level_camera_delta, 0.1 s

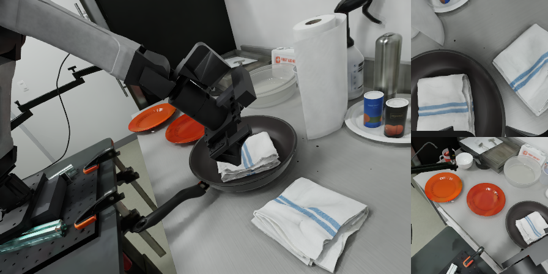R -41 314 427, 51 85 13, -6 18 -98, 74. Camera 445, -18 51 84, 94 33 0

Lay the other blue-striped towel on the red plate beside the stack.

R540512434487480498499
